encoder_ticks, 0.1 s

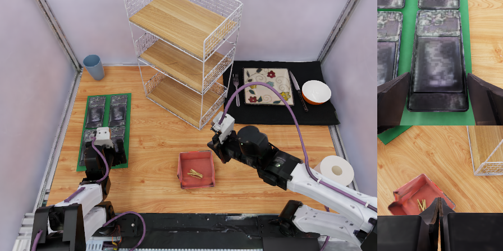R joints 51 57 41 -7 -1 0, 216 -43 209, 57 71 -40, 78 -63 0, 0. L joints 5 59 4 30 0 0, 276 326 46, 89 7 -45, 8 -100 0, 75. Camera -162 5 971, 51 2 -86, 1 -100 -2
2625,2695,2513,1965,2037,2050,0,2101,2721,2089,2385,2049,2048,75

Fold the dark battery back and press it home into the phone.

2625,2695,2513,1965,2037,2050,0,2105,2758,2073,2409,2053,2050,35
